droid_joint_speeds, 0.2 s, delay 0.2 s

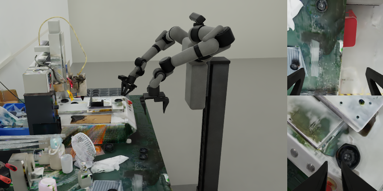R joints -32 77 -56 -121 50 26 -2, 416 -218 203, 49 33 -81, 66 -74 9, 20. L joints -65 101 -75 -129 -1 19 -64, 280 357 313, -4 2 -100, -100 -4 4, 89. Camera 472 1804 931, -9 -94 -34, -100 9 0

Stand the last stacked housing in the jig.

[0.00, -0.01, 0.00, 0.01, 0.00, 0.00, 0.00, 0.77, 0.00, 0.00, 0.00, 0.00, 0.00, 0.00, 0.00, 0.01]
